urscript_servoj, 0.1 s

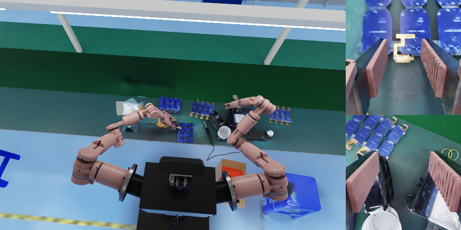R joints -44 100 133 -108 -8 120 -49, 551 -313 237, 46 20 -87, 41 -91 1, 48. L joints -132 -93 139 -65 -53 58 35, 460 18 25, 2 -57 -82, -100 -3 0, 33. Camera -184 21 1362, 49 3 -87, 7 -100 1
servoj([-0.7672, 1.7412, 2.3276, -1.8807, -0.1365, 2.0860, -0.8499]) # right
rq_move(105) # right
servoj([-2.2975, -1.6218, 2.4224, -1.1278, -0.9205, 1.0156, 0.6178]) # left
rq_move(153) # left

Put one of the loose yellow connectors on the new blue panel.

rq_move(103) # right
servoj([-2.2907, -1.6240, 2.4211, -1.1157, -0.9205, 1.0056, 0.6270]) # left
rq_move(157) # left
